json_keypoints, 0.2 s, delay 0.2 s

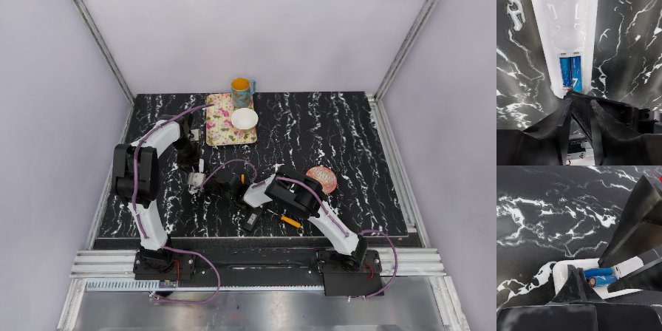R 284 233 40, 32 92 -21, 89 -21 41, 0. L 319 229 62, 1 -14 -99, 1 -99 14, 20. Camera -176 14 958, 50 1 -86, 0 -100 -1
{"right": {"points": [245.9, 122.4, 64.9, 275.2, 235.4, 35.5, 292.9, 231.2, 43.8]}, "left": {"points": [317.8, 245.6, 181.2, 319.6, 209.3, 65.1, 319.2, 248.8, 59.6]}}

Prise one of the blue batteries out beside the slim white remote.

{"right": {"points": [244.1, 114.8, 47.0, 272.8, 224.9, 7.7, 290.8, 221.2, 15.6]}, "left": {"points": [319.4, 245.1, 157.4, 321.7, 209.1, 41.3, 321.0, 247.9, 35.9]}}
